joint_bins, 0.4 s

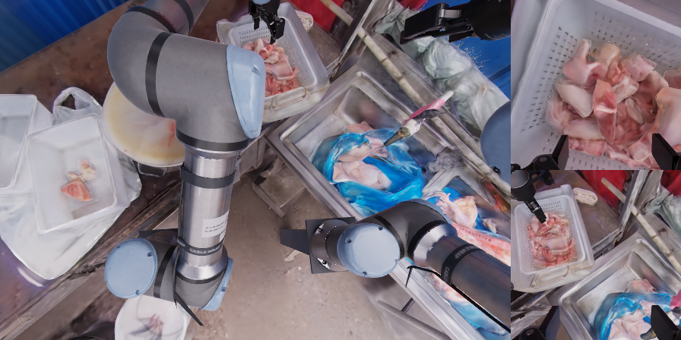R joints -72 -53 -111 -78 81 15, 371 -323 483, 49 0 -87, 0 -100 0, 87. L joints -106 -137 -57 -76 90 35, 722 -88 143, -1 0 -100, -79 -62 1, 81. Camera 62 12 804, 25 -5 -97, -6 -100 4

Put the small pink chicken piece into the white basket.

128 128 128 128 128 128 254 134 147 111 125 128 134 255
